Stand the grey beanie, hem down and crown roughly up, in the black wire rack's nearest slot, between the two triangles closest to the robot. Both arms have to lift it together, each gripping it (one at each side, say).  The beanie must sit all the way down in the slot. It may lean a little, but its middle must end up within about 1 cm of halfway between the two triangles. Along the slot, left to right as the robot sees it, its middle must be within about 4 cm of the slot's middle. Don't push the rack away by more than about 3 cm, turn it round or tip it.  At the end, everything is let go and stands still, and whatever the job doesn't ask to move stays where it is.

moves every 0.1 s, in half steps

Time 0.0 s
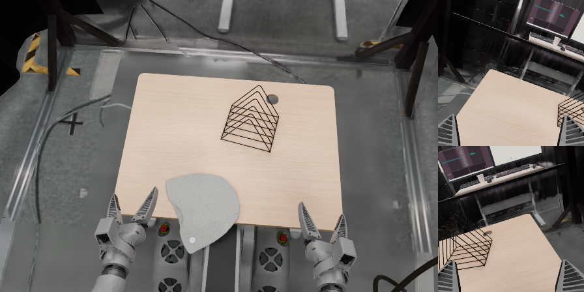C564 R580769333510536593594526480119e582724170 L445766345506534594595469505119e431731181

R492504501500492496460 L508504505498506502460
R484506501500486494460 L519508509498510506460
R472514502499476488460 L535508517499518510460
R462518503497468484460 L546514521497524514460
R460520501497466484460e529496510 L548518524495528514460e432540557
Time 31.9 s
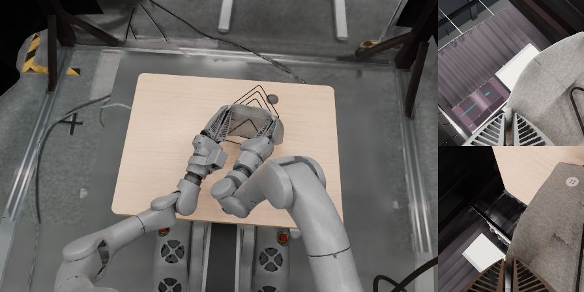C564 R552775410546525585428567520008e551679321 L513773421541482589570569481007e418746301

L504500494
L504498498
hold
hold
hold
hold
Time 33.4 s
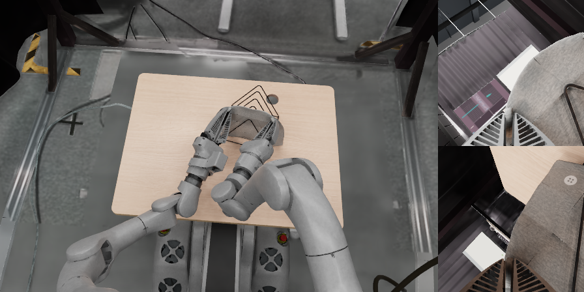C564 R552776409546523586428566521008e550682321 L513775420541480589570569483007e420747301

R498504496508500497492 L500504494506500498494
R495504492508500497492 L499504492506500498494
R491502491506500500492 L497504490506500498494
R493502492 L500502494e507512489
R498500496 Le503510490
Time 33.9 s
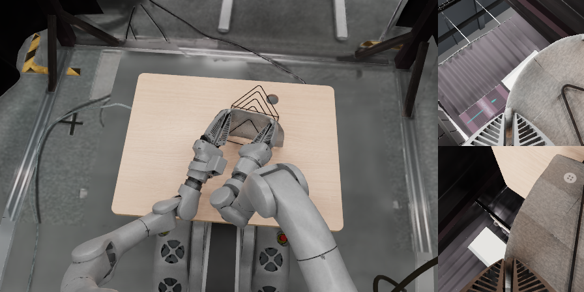C564 R551777408546519587429566524008e544684320 L513775418541475588571569486007e422749301

hold
hold
hold
hold
hold
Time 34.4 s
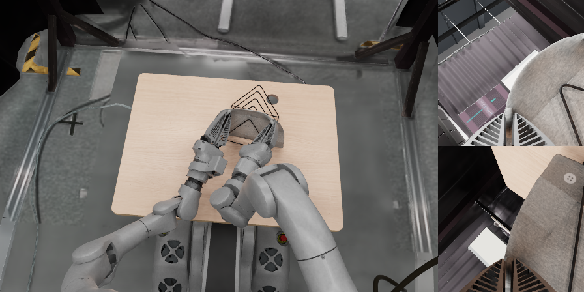C564 R552777408546519587429566524008e544684320 L513775418541476588571569486007e423750300

hold
hold
hold
hold
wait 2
R500498500498500500492 L498498500
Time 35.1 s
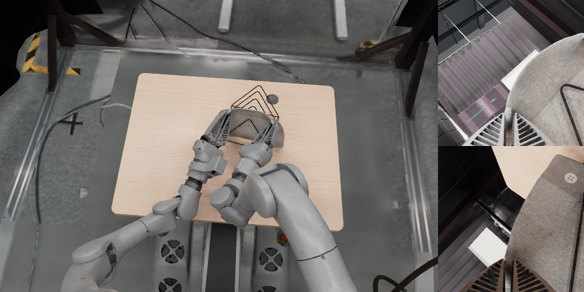C564 R552777408547519586429566524008e544684320 L513775418541476588571569486007e422750300

R500496498496500500492 L498496500496500502494
hold
hold
hold
hold
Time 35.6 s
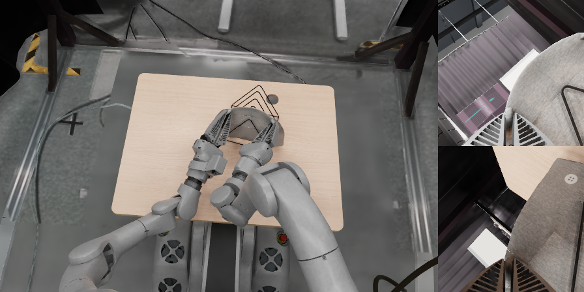C564 R552776408547520586429566523008e544682320 L513774418541477588571569485007e421749300

hold
hold
hold
hold
hold
hold
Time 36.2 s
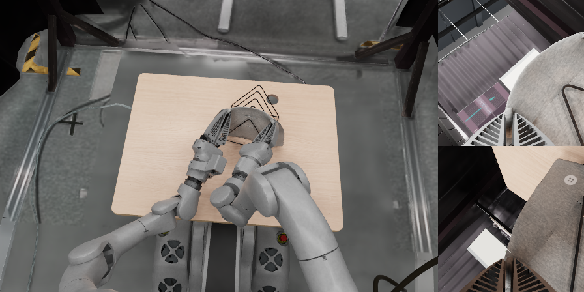C564 R552776408547520586429566523008e544682320 L512774418541477588571569485007e421749300

R498500496 L500500494
R497500492 L499500490
R497500492 L497502492
R497498492 L497500492
R497498490 L497500490
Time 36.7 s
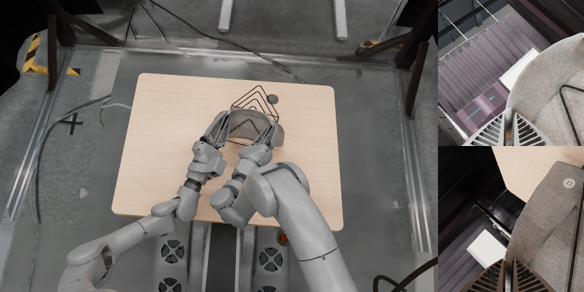C564 R552777406547521586429567522008e544682319 L512775417541478588571569485007e420749299

R498498494 L497498492
Le499508490
Le501508492
L504502498
L506500498
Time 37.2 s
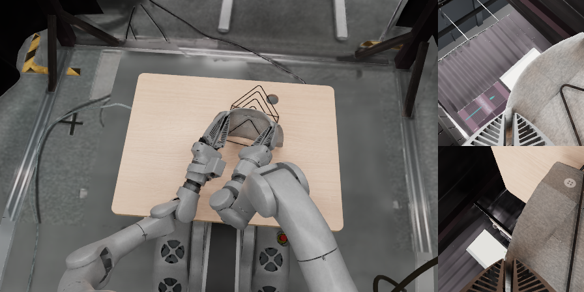C564 R551776405546521586429567522008e543682319 L512775416541478589571569485007e419750297

L504500498
hold
hold
hold
hold
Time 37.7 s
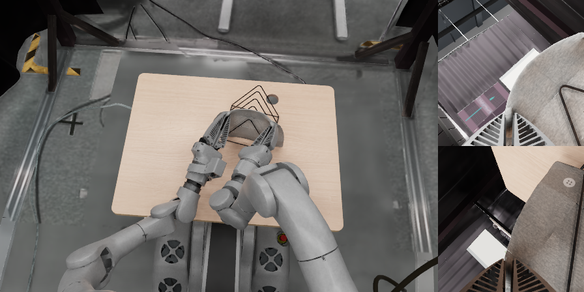C564 R551776405546521586429566523008e543682319 L512775416541478588571569485007e419750297

hold
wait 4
R498500496 L500500496
R497500492 L497500492
R499498492 L498498494
R500498496
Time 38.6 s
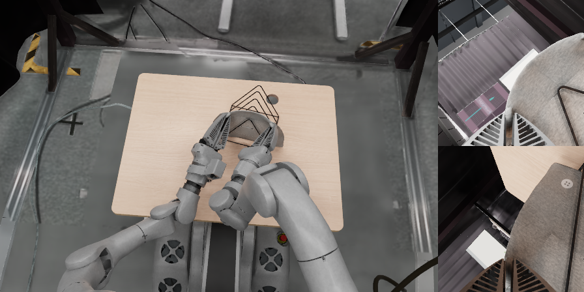C564 R551776404546521586428566522008e543681319 L512775415541478588571569485007e419750297

hold
hold
hold
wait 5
R500500500500500500528 L500500500500500500530
R500500500500500500528 L500500500500500500530
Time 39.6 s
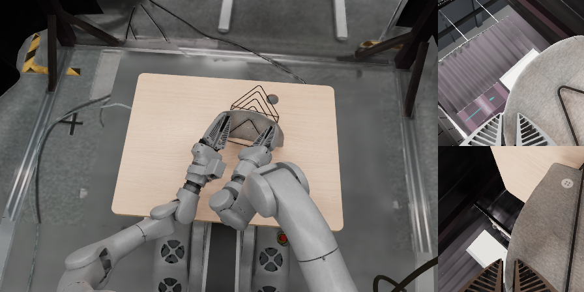C564 R551776404546521586428566522022e543681319 L512775415541478588571569485023e418750297

R500500500500500500523 L500500500500500500522
R500500500500500500505
hold
hold
hold
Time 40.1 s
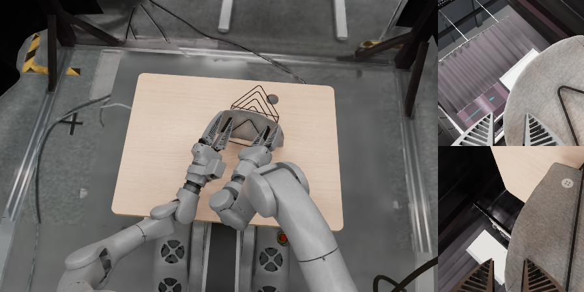C564 R551776404546521586428566522034e543681319 L512775415541478588571569485034e418750296

R500500496 L498500494
R498500494 L497500488
R503494484 L488498475
R506488475 L479494463
R524470470 L465484465
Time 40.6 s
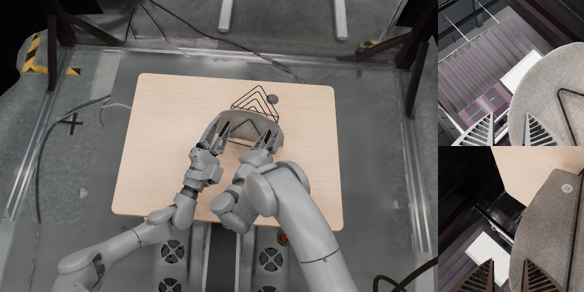C564 R552775400546523586428566521034e543677318 L509773409541477588571569485034e414750293

R538456471 L458476471e453494461
R542454475 L458476479e457494463
R541460483 L472492480
R535466487 L479492488
R527472492 L480490498
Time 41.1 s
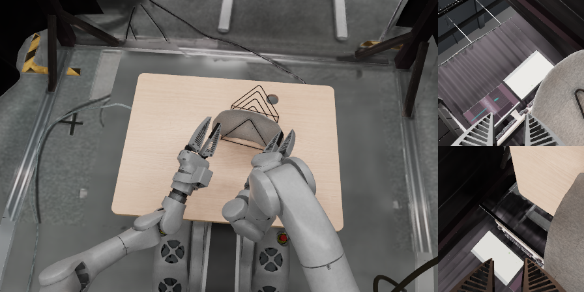C564 R560767395546522586428566522034e544669317 L502768405541477588571569485034e405748287

R522476494 L484492499
R518482497 L488494499
R516486499 L490496499
R512488499 L490498499
R510490499 L492498499
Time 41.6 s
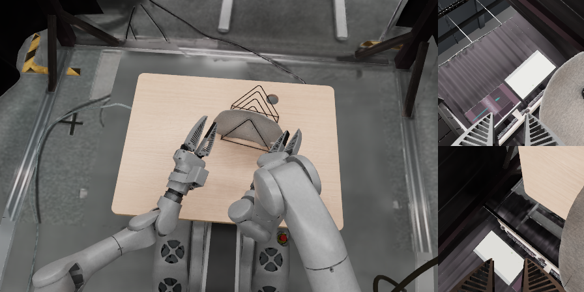C564 R564763393547521586428566522034e545665316 L498765405541477588571569485034e402746286

R510492499 L494498500
R510492501 L494498500
R508492501 L494496500e497504490
R506492502 L496498500e497506490
R504496502 L502504496
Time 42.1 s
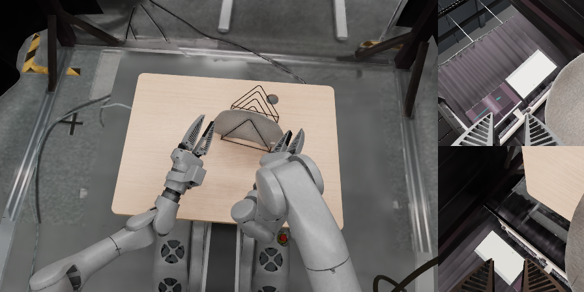C564 R565761392547521586428566522034e546663315 L497764405541477588571569485034e401746285

R502498502 L504504498
hold
hold
hold
hold
hold
